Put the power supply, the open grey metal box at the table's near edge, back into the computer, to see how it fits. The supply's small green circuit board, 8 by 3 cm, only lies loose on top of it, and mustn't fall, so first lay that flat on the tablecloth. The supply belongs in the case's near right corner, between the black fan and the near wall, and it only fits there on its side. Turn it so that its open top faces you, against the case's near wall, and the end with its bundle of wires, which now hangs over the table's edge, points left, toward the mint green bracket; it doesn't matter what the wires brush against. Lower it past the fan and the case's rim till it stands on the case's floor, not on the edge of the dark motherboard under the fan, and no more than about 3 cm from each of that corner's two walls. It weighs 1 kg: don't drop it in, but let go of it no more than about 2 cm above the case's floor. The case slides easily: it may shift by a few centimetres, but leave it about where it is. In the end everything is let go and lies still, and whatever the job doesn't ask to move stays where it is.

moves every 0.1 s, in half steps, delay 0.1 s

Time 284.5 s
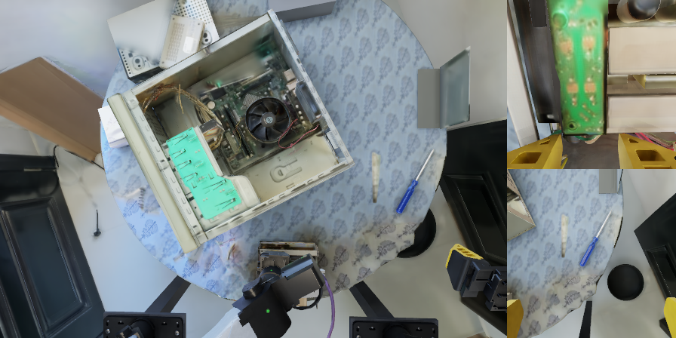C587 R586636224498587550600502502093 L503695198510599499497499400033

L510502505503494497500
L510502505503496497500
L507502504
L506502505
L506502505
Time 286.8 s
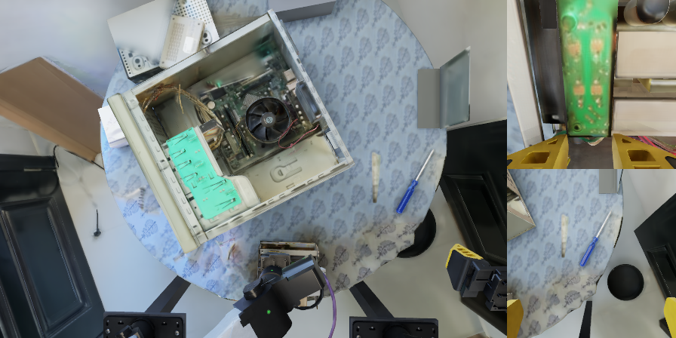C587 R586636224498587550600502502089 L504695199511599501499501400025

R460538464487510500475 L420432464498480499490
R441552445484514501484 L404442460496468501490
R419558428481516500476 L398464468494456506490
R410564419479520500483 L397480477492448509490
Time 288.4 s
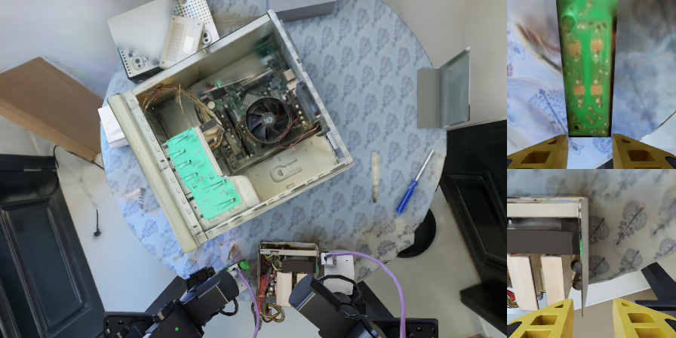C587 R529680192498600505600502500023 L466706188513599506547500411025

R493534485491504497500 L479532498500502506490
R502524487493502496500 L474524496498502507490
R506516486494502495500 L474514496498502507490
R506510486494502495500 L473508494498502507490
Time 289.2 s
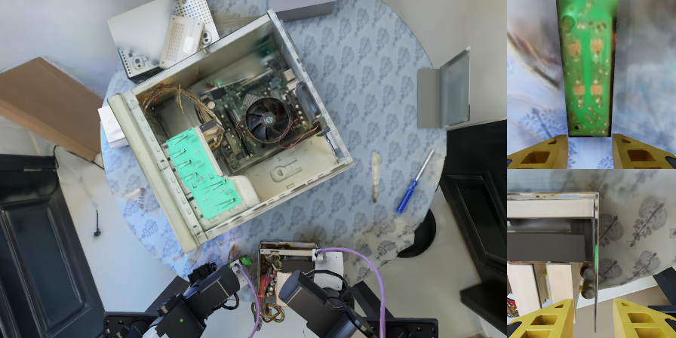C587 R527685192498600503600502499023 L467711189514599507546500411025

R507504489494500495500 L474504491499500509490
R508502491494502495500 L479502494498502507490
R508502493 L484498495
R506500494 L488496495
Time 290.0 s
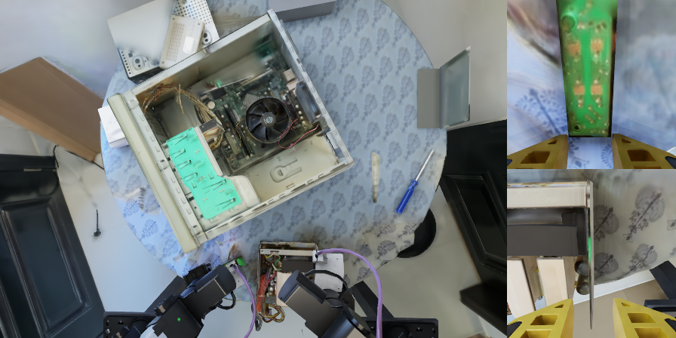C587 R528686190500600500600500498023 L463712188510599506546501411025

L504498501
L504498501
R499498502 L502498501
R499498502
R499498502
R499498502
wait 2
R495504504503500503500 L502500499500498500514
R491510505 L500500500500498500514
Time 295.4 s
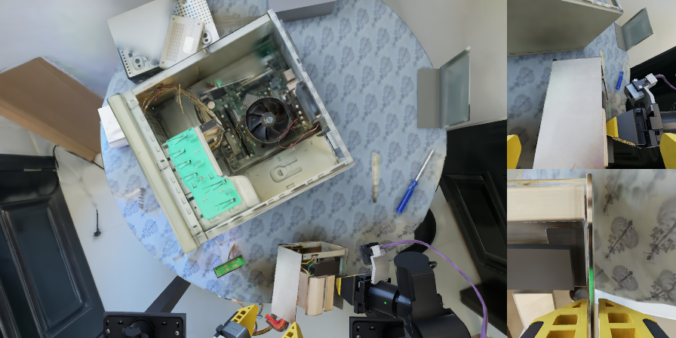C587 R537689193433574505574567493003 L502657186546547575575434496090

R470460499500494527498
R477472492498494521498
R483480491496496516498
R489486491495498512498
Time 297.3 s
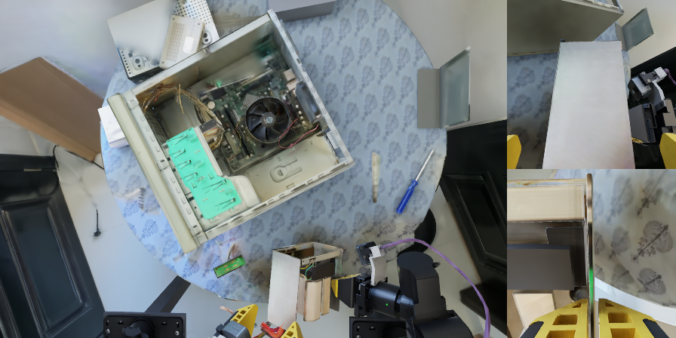C587 R534684194426567505567574497003 L501658187545547576575435496090

R496498495 L530508537503508495500
R495498497 L533510540503508495500
R495498497 L536508537503508495500
R495498497 L537506533503508495500
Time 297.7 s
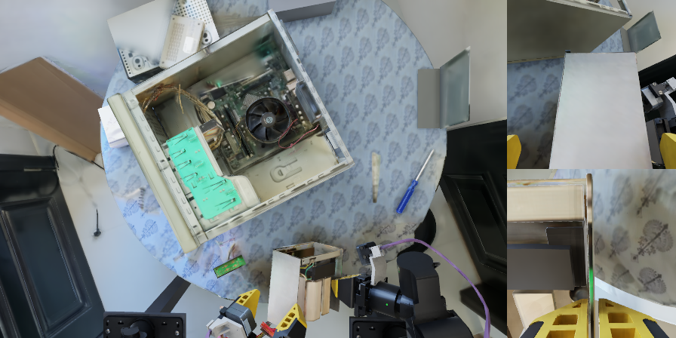C587 R534684194426567505567574496003 L503662193543548576576435497090

R497498497 L537506531503508495500
R497498497 L530504524503508495500
R497498497 L525502520503508495500
R495498497 L520496511503508495500
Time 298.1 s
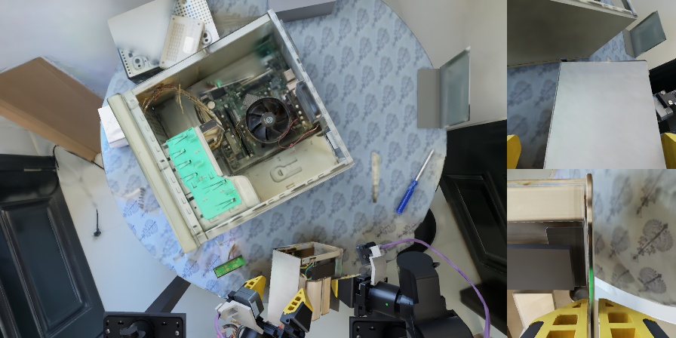C587 R534684193426567505567574496003 L505665199543548576576436498090

R495498497 L516492505501506496500
R497498497 L515490500501506496460
R497498497 L515490500501506498460
R497496497 L508494500502504499460
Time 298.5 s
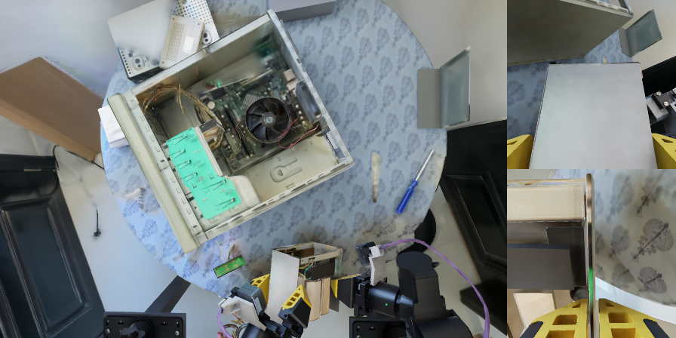C587 R534684193426567504567574496003 L507665199546547575575433497070

R498496499 L504496501503502503460
R498496499 L504496501502502501460
R497496497 L504496501502502501460
R497496497 L504496501
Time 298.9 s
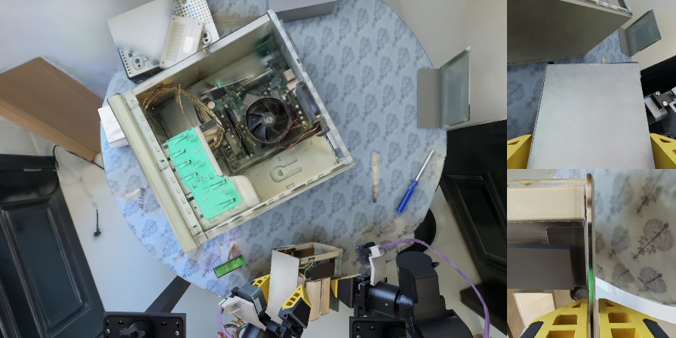C587 R534684193426567504567574496003 L507665199546547575574433496069

R497496497 L502496501
R495496497 L502496501
R495496497
R494496495
R494496495
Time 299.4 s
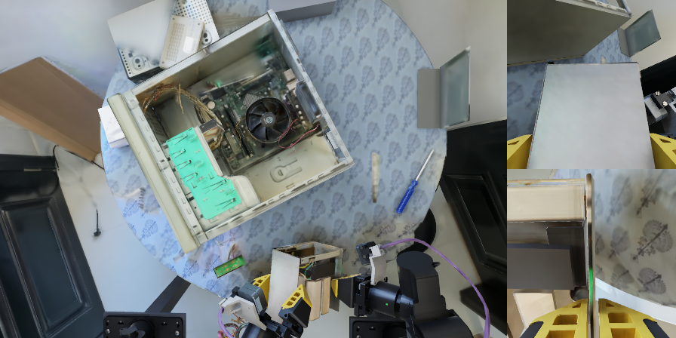C587 R534684194426567505567574496003 L507665200546547576575433496069

R494496495
R496496495
R496498495
R496496495
R496496495
R496496495
R496498495
R501502498501498502514
R506508500502500499507
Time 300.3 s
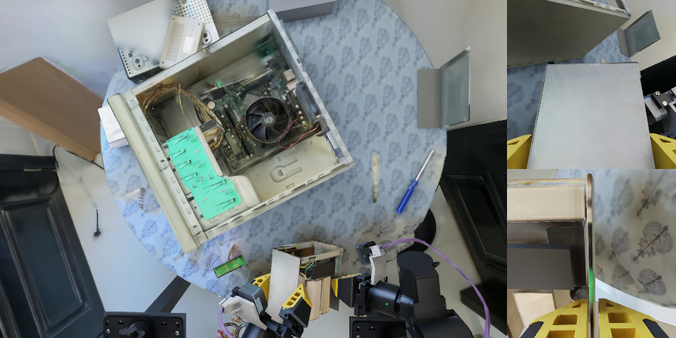C587 R534684194425566505566575496004 L508665200546547576575434495069

R507510496499498498500
R509514495
R515506487500494494500 L499498498500500500490
R523500480498492494500
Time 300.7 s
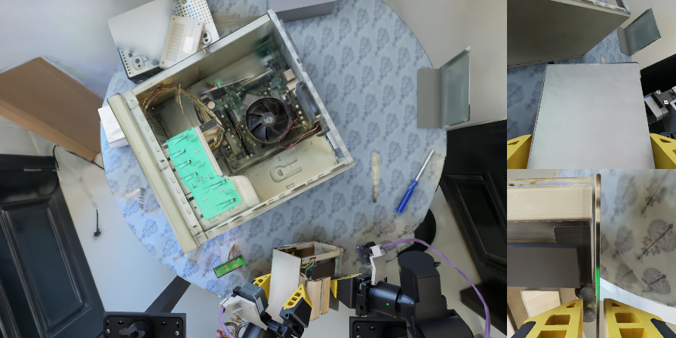C587 R534683194424565505565576496010 L508665200546547575575434495069

R541482477498492494500 L502494501504504505490
R555466475500490492500 L506488506505508511490
R565448501504492493500 L517472514512516517490
R572454516504492486500 L527450521518520518490
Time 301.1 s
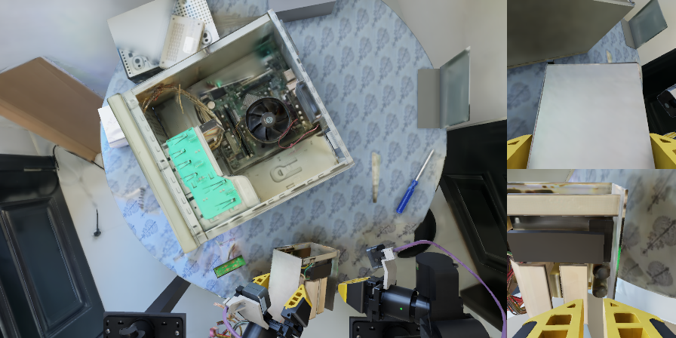C587 R537675195419558508558581500009 L507670199544553573583445490069

R577486541492494480500 L549386537527522498490
R576500563487492479500 L572324551535522479490
R500500500500500500500 L500500500500500500490
R500500500500500500500 L500500500500500500490
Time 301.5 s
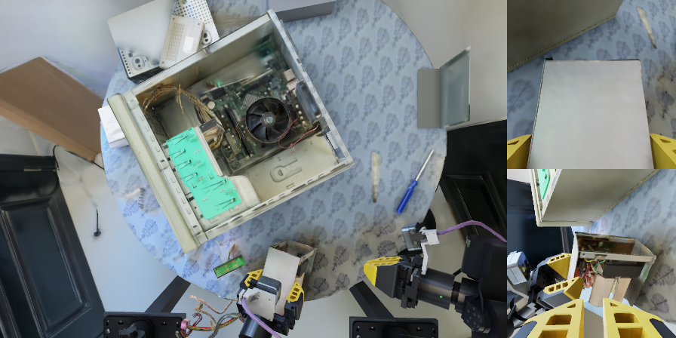C587 R545661210415550518552585510009 L505678198537566566593471477069

R496516474492500494500 L491504497499488490490
R520538502480504483500 L496494501500490487490
R525564499473504475500 L494494502500490487490
R524568490474504470500 L496494501500490487490
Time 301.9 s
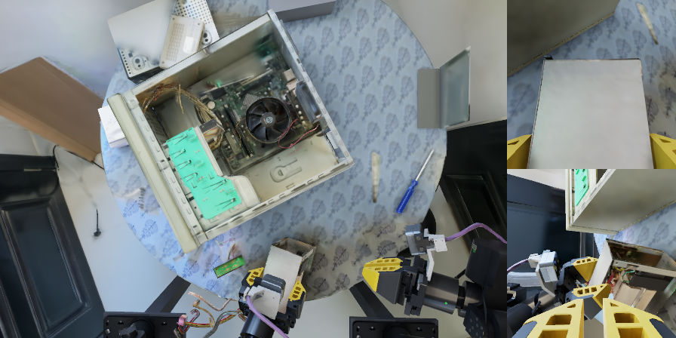C587 R542654210409538520541589519009 L505679198536567565593474476069

R524568490474504470500 L496494501500490487490
R524568490474504468500 L494494502500490487490
R524566490476504470500 L496494501500490487490
R521562487480502469500 L496494501501492489490
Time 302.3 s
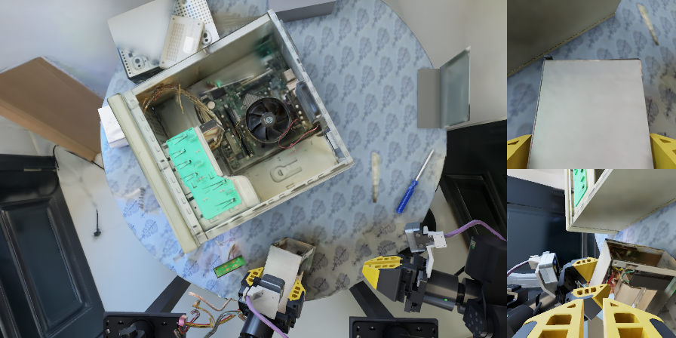C587 R542655210409538519541590515009 L504679198536566566593473477069

R521554487484502469500 L500494500500494492490
R518546490489502472500 L502494499500498494490
R517540493492502475500 L504494499
R513532496494502481500 L506494498
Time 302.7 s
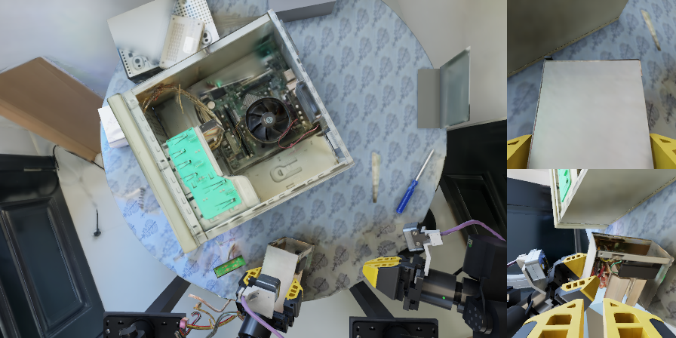C587 R543658209412544517546588511009 L503679198535565567593471480069

R511526496495500485500 L506494498
R507520496496500489500 L506494498
R505514496498500494500 L506494498
R502508499 L506494498
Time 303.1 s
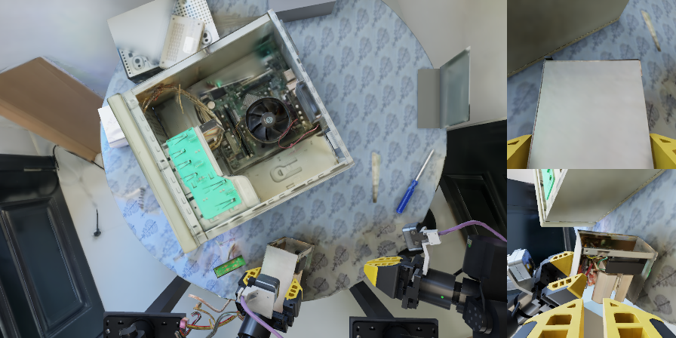C587 R545661209415550517552585509009 L503679198535565567593470480069

L506494498
L506494498
L506494498
L506494498
R504496513 L506492498
R508494527 L506488498
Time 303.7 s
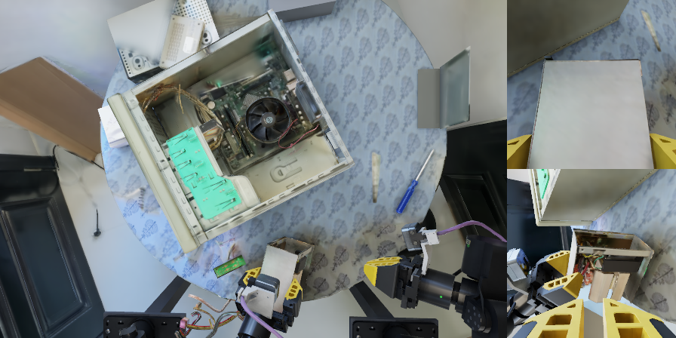C587 R545662208416551516553584508009 L503679198535565567593470480069

R519488555504500499500 L504482499
R528476577508500498500 L504476499
R526470571511500496500 L504474501
R527476569510500497500 L505464503
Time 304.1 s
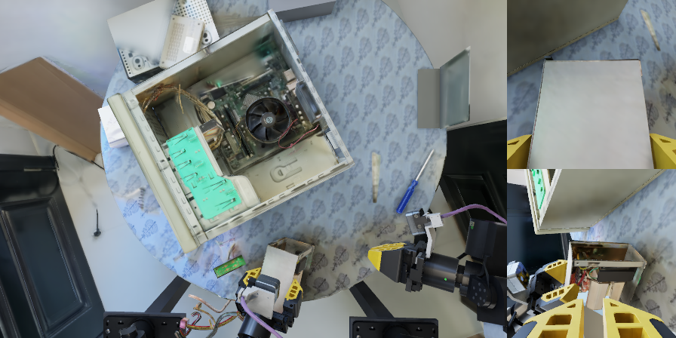C587 R548663216416551516553585507009 L503679198535565567593470480069

R527480569508500498500 L506454505502502499490
R528482571508500498500 L506446505
R530486577507500496500 L512434511506506500490
R528488577507500496500 L516420518511508501490
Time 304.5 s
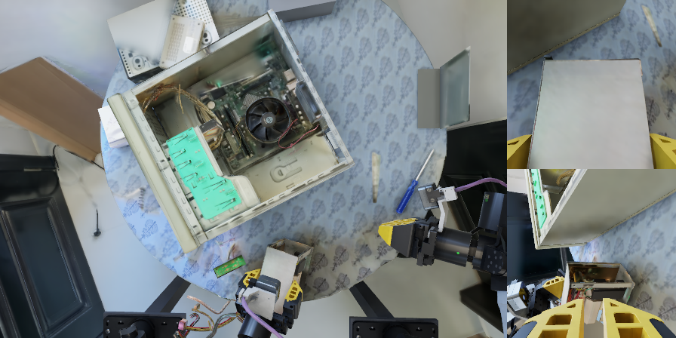C587 R552662228416552518554584509009 L503679197534567566594472479069

R527490573505500496500 L520412525513510500490
R527498575505500496500 L528396535519512500490
R528504577 L536384548525514501490
R524504572505500496500 L539382551529512498490
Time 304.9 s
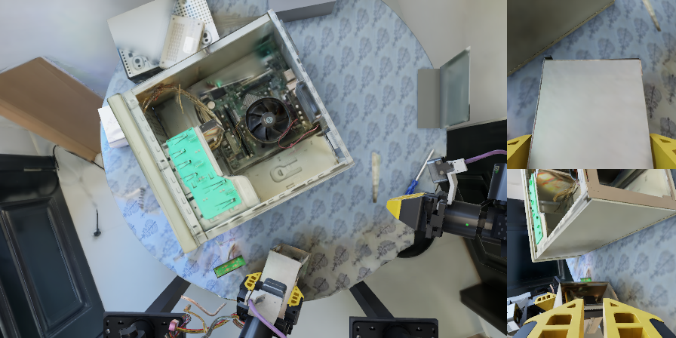C587 R556662240417552519555583510009 L504676196535571561593480471069

R524512572505500496500 L540380561532514501490
R525516574505500496500 L538386564533516505490
R522516573507500496500 L535396560531516507490
R522526573505500496500 L536392562534520508490
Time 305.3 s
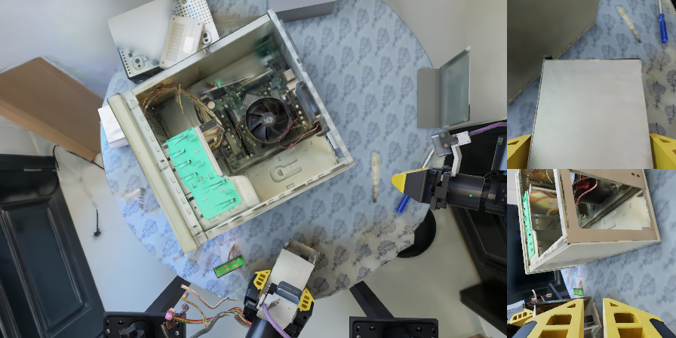C587 R560666251417553519556582512009 L508667199538568563590486460069

R522530573506500494500 L538386562535522510490
R520524565507500496500 L535390558533518506490
R516520554507502496500 L536380562536522508490
R515516548509502495500 L537374566538526509490
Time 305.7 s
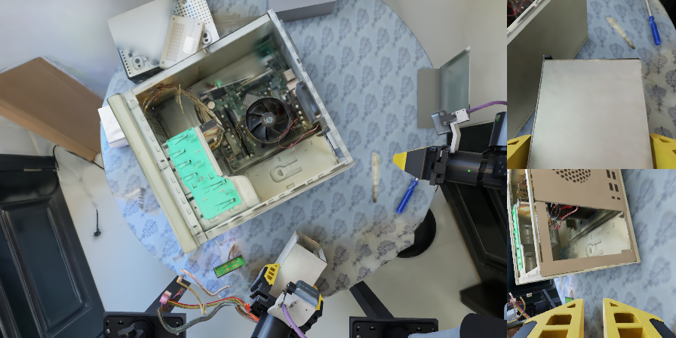C587 R562672260418554519557582511009 L512661204540567563585498448069

R512506538509502495500 L538368570542530514490
R510500533508502498500 L537364574544530514490
R507496523506502498500 L533362574545532516490
R506494521506502498500 L530366570545532516490
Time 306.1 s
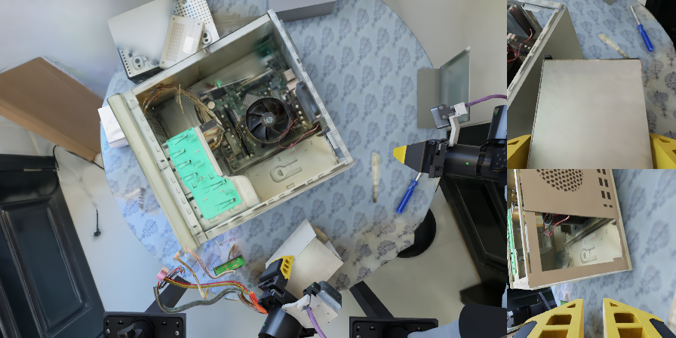C587 R563674263419555519557581512009 L517652209543566562575513435069

R506494519506502498500 L520386559538524509490
R506496519506502498500 L517392555538522507490
R507496515 L514396552535520506490
R505500509 L516394554535520504490
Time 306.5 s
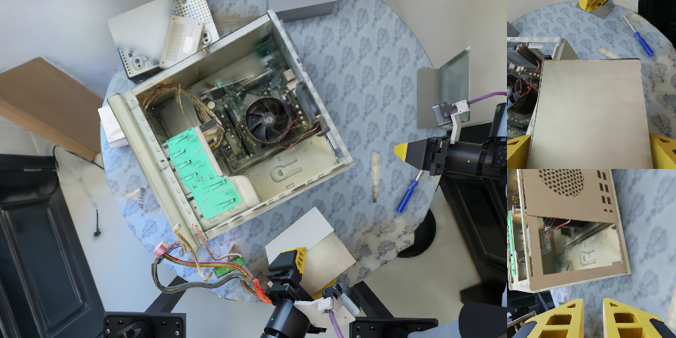C587 R563673265419555520558580514009 L519645214546565561562526426069

R504500505 L514396552532514496490
L511394549532512494490
L510396547531510493490
L510396547531508493490
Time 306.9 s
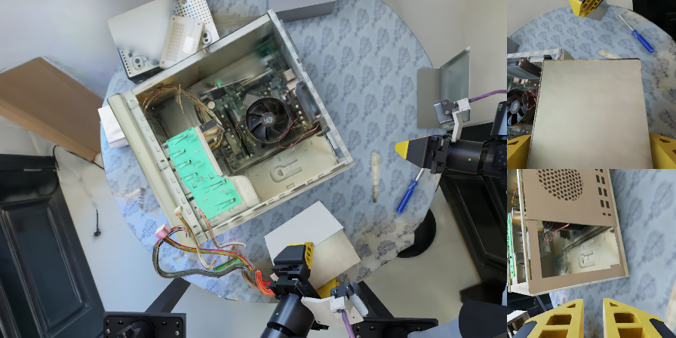C587 R564673266419555521558580514009 L521643216547566559553532422069

L511396549531508491490
L508398548530504489490
L506398548530504489490
L506398548530506489490
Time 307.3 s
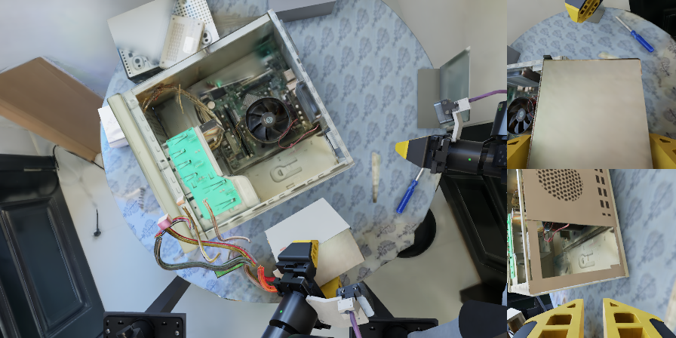C587 R564673266419555521558580514009 L522641217548566558548536420069

L506400546529504487490
L505404542529502485490
L504406541529500485490
L505408538526498484490
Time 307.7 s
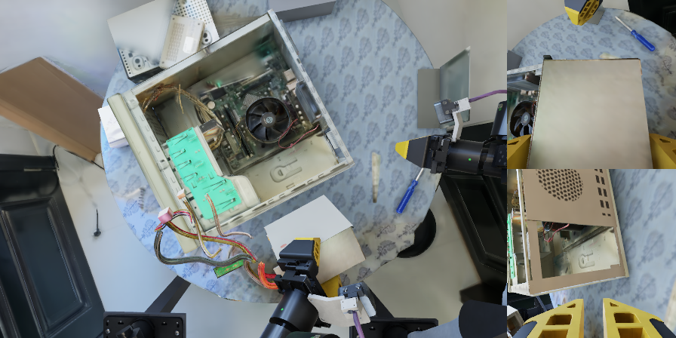C587 R564673266419555521558580514009 L522640218548566558545538419069

L506406540526498484490
L506406540526498482490
L505410536526496482490
L503424530522496483490
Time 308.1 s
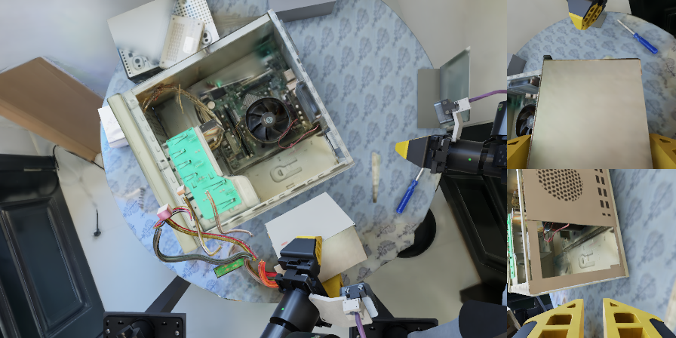C587 R564673266419555521558580514009 L522637220549564559544540420069

L506442521517496486490
L508458512513498488490
L506470506507498489490
L505484503504500493490
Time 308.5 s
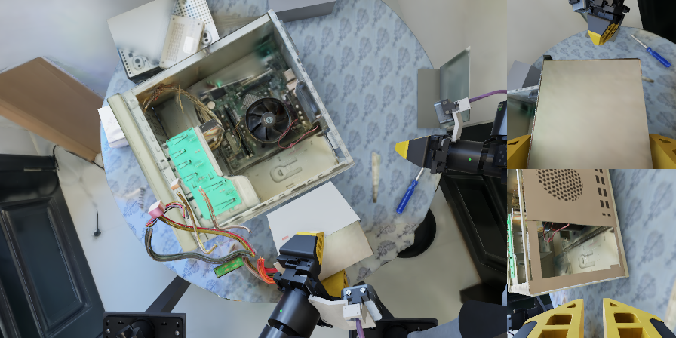C587 R564673266419555521558580514009 L523630223551558564547544423069

L502492499
L499494498
L499496498
hold
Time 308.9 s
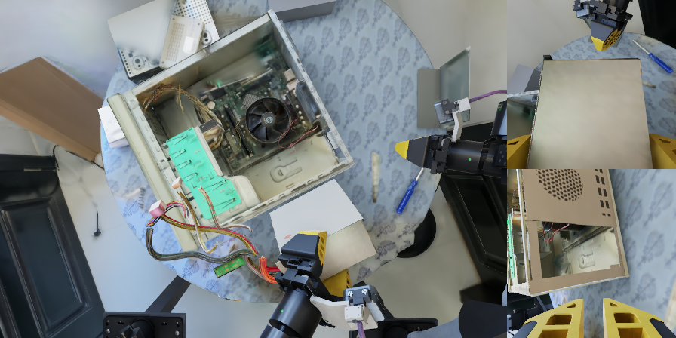C587 R564673266419555521558580514009 L523629224551556565548544424069

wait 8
R496492501501498504500 L497498505498504499490
R492482502504498507500 L496498514495506497490
R484466503508498512500 L486496538493510496490
R475452501510496518500 L480494556491514497490
R469440501514496519500 L471488582489514497490
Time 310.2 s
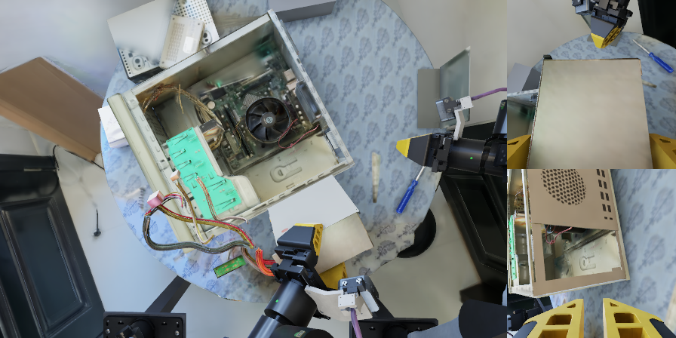C587 R564672267419554522557580516009 L521630228553557563548541422069

R467428502517496520500 L467484598487516498490
R470434499515496516500 L476500597482518495490
R470436499517496514500 L486532590474520496490
R474442497516496510500 L499574565459522496490
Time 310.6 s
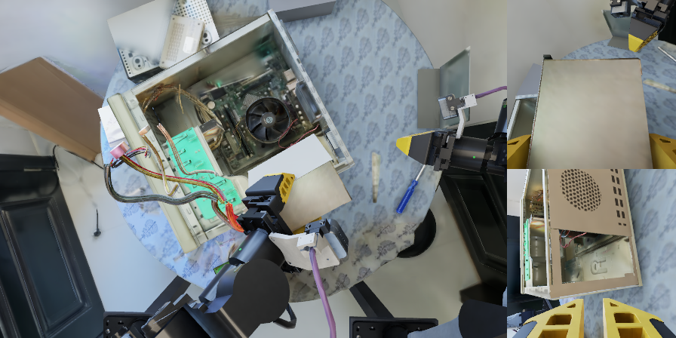C587 R562668268415548524552583518009 L510621247555554563552537423069

R476446497515496508500 L512598545448526495490
R479448494514496506500 L522612523442526488490
R479450494514496504500 L526610509438524481490
R481450493514496504500 L529598499439522477490
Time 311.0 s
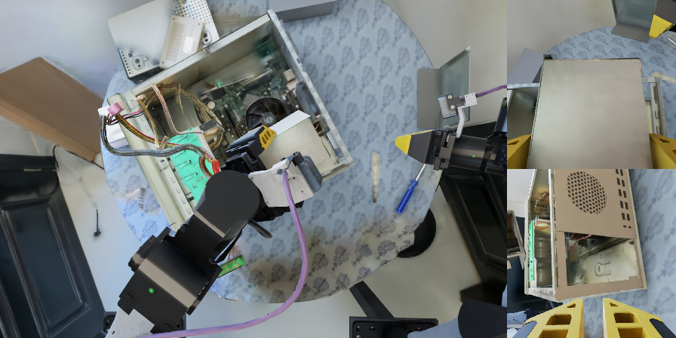C587 R562668268415546524551584518009 L505631260556563554552524418069

R481450493514496504500 L529586498442518474490
R484454495514496504500 L528572496449516476490
R489468497509496503500 L527560492453514477490
R496486499 L528546487459514481490
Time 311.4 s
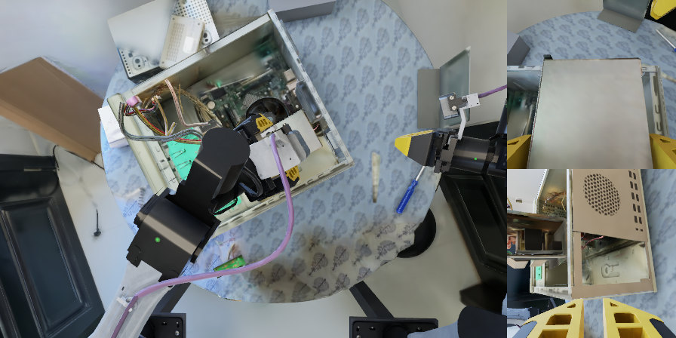C587 R559662267414544525549584523009 L504642265561568542552506415069

L528538481463514482490
R502510499 L529530472468514485490
R501512498 L527530465468514485490
R501510498 L529530464469514487490
